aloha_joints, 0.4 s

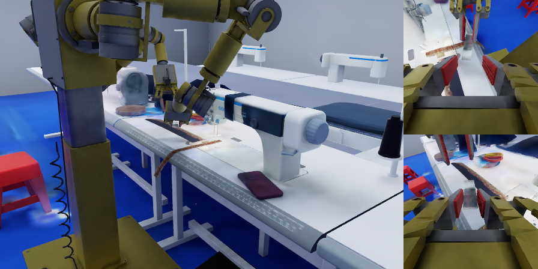R joints -7 63 103 113 -67 -53 -30, 325 -98 94, 38 76 -53, 86 -50 -11, 25. L joints -121 -98 137 -100 -52 97 40, 353 -9 128, -21 -60 -77, -94 34 -1, 46. Camera -337 -1209 476, 55 77 -32, 82 -58 0
[-2.113, -1.704, 2.399, -1.751, -0.903, 1.686, 0.702, 0.56, -0.116, 1.105, 1.806, 1.979, -1.174, -0.930, -0.526, 0.30]

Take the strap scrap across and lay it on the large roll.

[-2.113, -1.704, 2.399, -1.751, -0.903, 1.686, 0.702, 0.55, -0.045, 1.168, 1.816, 1.955, -1.172, -0.835, -0.578, 0.27]
